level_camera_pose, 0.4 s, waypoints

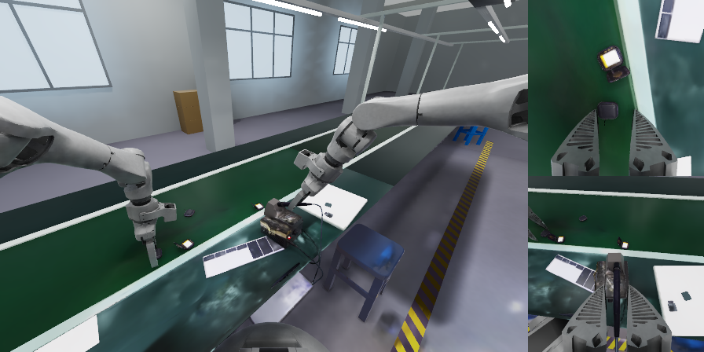R 120 456 584, -33 90 30, 68 0 73, 49. L -413 613 480, -9 99 -7, 48 -2 -88, 79. Base. Camera 635, 0 50 87, 100 0 0
R530614396467590530568500573049 L397653370491599493548498412079 B500500500

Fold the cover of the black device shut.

R530613396467590530568500573050 L398653371491599493547498412080
